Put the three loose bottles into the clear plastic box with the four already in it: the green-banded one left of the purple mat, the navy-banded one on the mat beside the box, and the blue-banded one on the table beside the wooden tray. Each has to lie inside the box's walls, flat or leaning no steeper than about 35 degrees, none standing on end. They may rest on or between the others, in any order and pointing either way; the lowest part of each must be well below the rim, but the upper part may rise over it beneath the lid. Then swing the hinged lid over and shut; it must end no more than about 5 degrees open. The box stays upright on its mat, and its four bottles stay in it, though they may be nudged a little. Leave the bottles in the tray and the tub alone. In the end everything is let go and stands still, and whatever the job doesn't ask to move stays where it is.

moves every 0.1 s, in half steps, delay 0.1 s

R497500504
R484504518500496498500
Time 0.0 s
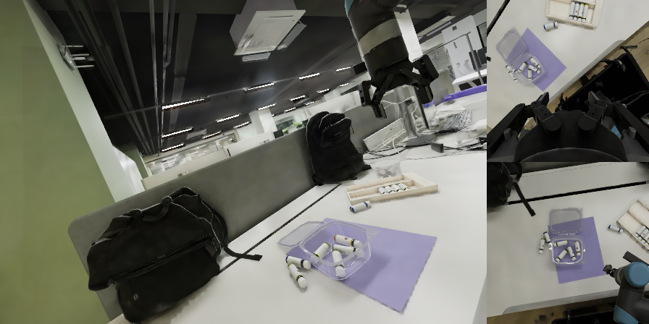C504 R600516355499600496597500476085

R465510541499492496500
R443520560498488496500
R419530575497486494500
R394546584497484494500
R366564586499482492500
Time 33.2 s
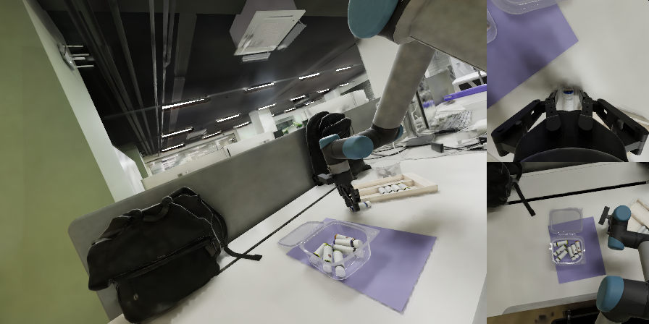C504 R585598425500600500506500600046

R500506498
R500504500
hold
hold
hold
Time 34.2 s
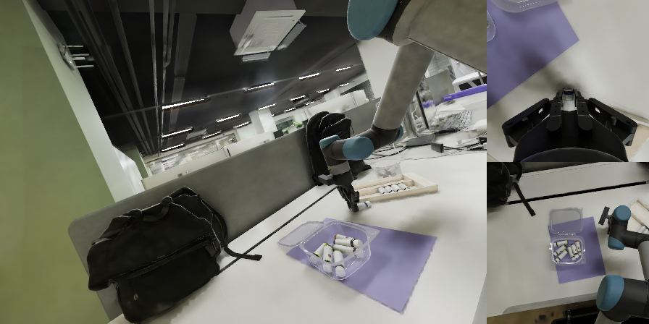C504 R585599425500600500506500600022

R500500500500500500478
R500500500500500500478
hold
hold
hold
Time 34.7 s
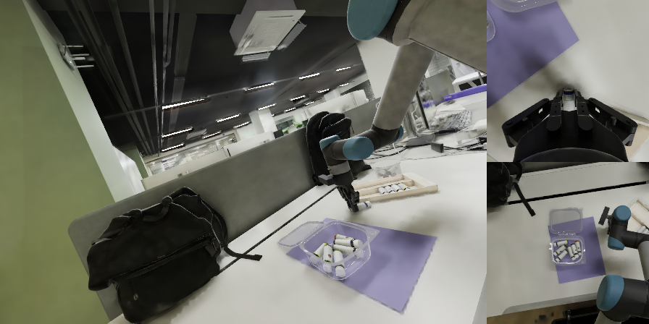C504 R585599425500600500506500600022

hold
R500490498
R500478498
R500468500
R498466502
R498466502
R498464502
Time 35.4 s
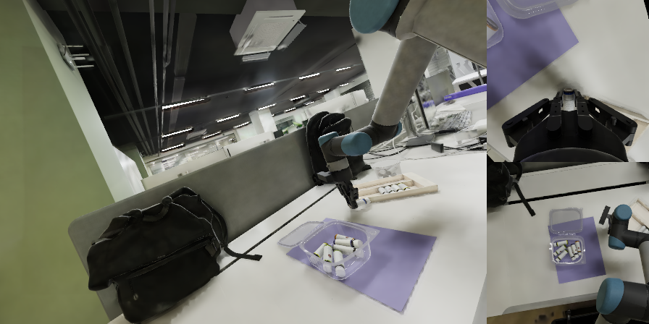C504 R585594424500600499506501600022

R498464502
R499462504
R498462502
R498462502
R498462502
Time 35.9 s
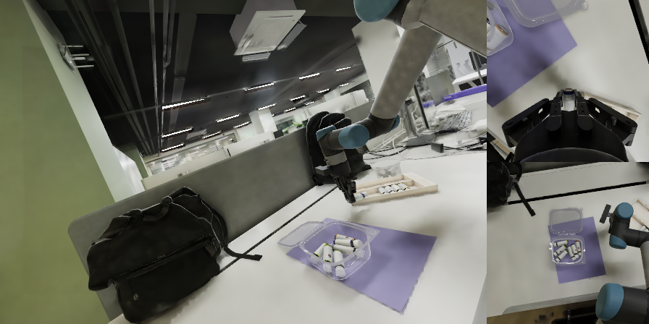C504 R585588424500600499506501600022

R499462504
R499462504
R499462504
R498474502
R498484502
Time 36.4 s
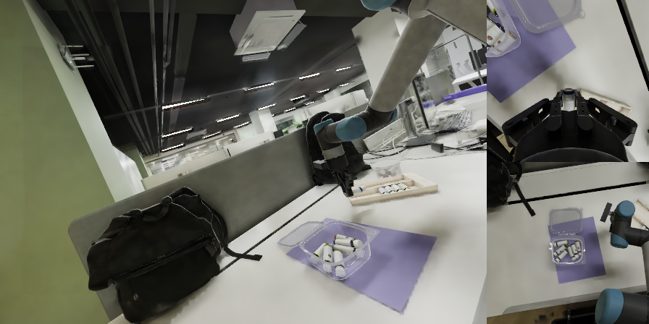C504 R585581424500600499506501600022

R498494502
R498494502
R498494502
R500494502
hold
hold
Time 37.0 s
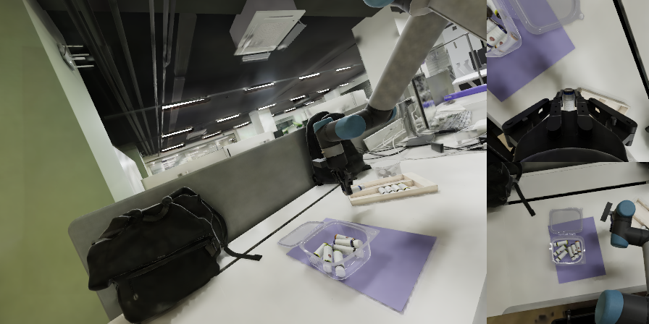C504 R585580424500600500506500600022

hold
hold
R480500488500498500490
R429502453500492500490
R364502400500484500490
R317504346500476500490
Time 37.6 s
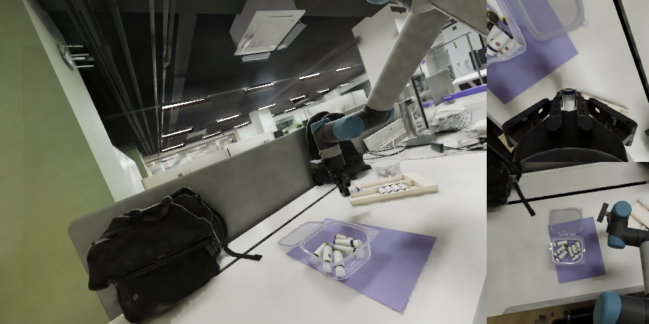C504 R578580420500600500503500600022

R302504308500472500490
R313506284500470500490
R346506286500472500490
R388506315500478500490
R433506373500486500490
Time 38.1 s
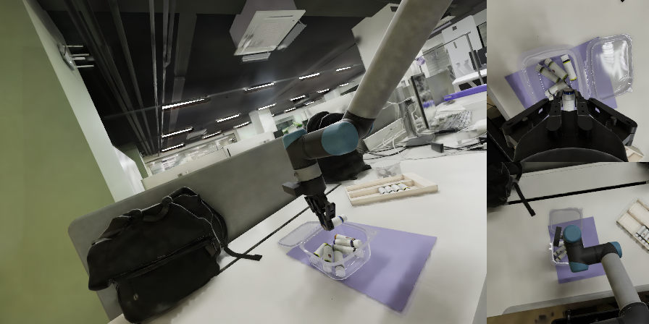C504 R538580377500600500482500598022

R472504439500494498490
R496504482
R502502498
hold
hold
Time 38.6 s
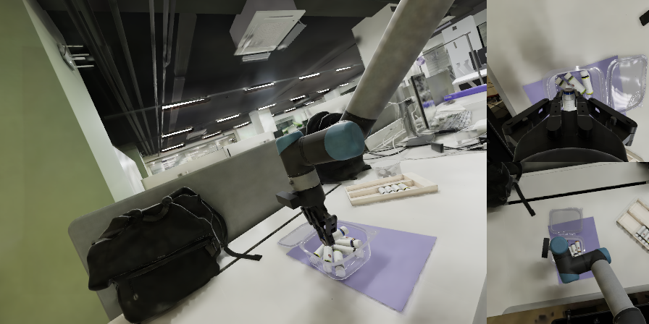C504 R532581366500600500477500597022

R502504498
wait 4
R500512500
R500524500
R500532500
R500532498
R500530498
R502530498
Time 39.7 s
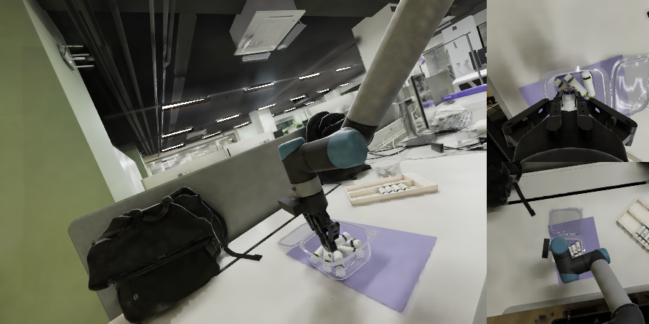C504 R532586366500600500477500597022

R502526500
R502520500
R500512500500500500514
R500506500500500500510
R500502500500500500510
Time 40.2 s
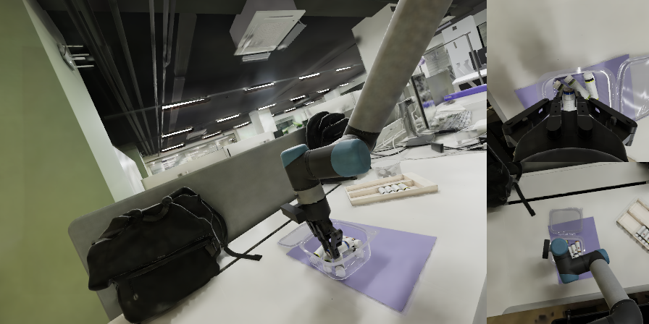C504 R532590366500600500477500597024

R502502500500500500506
R502490500
R500480500
R500470502
R498468502
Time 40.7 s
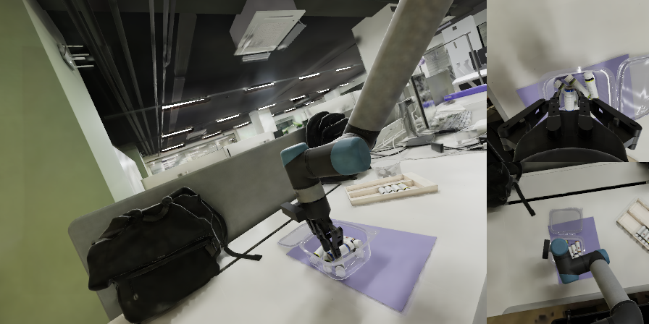C504 R532589365501600500477500597032

R499466504
R499464504
R499464504500500502508
R499464504500500502508
R499476504500500502508
